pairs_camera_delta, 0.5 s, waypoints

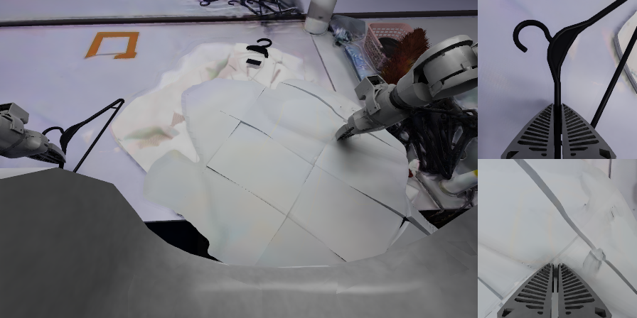R 346 -76 657, -5 24 97, 98 -18 9, 7. L -627 2 675, -11 35 93, 95 -24 21, 11. Base. Head 0 60. Camera 653, -1 -51 -86

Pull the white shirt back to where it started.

R: position x=+2 y=+1 z=+0 rotation rx=-0.4 ry=+0.1 rz=-0.1 grip=-1 | L: position x=-68 y=+52 z=+3 rotation rx=+1.4 ry=-3.7 rz=-7.2 grip=-11 | base forward=+0 left=+0 turn_left=+0.1
